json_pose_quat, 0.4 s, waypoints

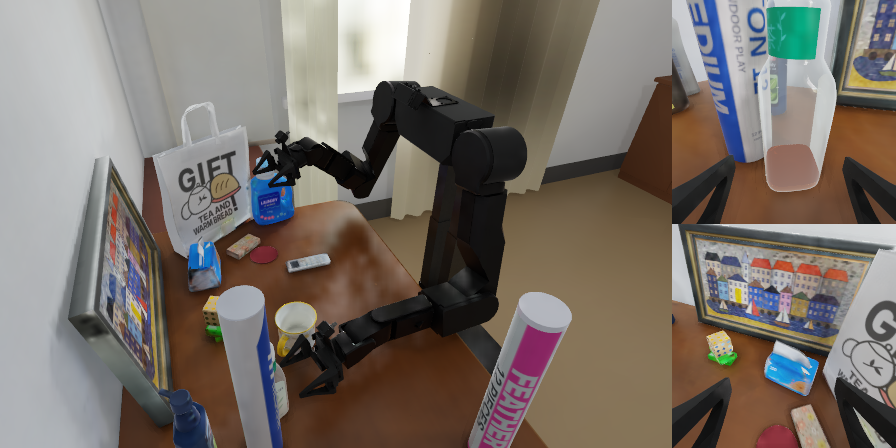R 532 -209 277, 93 27 -24, 30 -95 8, 81. L 617 311 75, 98 19 -10, 20 -98 1, 83. Base. Camera 736 830 826, -31 -76 -56, -92 38 0
{"right": {"position": [0.532, -0.209, 0.277], "rotation": [0.063, -0.774, -0.144, -0.613], "gripper": 0.081}, "left": {"position": [0.617, 0.311, 0.075], "rotation": [0.063, -0.739, -0.075, -0.667], "gripper": 0.083}, "base": [0.000, 0.000, 0.000]}

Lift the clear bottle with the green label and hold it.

{"right": {"rotation": [0.068, -0.775, -0.142, -0.612], "gripper": 0.082}, "left": {"position": [0.658, 0.318, 0.074], "rotation": [0.074, -0.736, -0.084, -0.668]}, "base": [0.000, 0.000, -0.001]}
